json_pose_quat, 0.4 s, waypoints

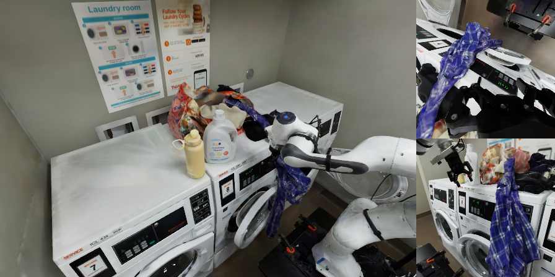R 411 19 57, 18 -31 -93, -35 87 -35, 88. Camera 13 742 752, 65 -48 -60, -59 -81 0
{"arm": {"position": [0.411, 0.019, 0.057], "rotation": [0.058, -0.194, 0.964, -0.172], "gripper": 0.088}}

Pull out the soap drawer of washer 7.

{"arm": {"position": [0.407, 0.164, 0.046], "rotation": [0.073, -0.243, 0.931, -0.264]}}
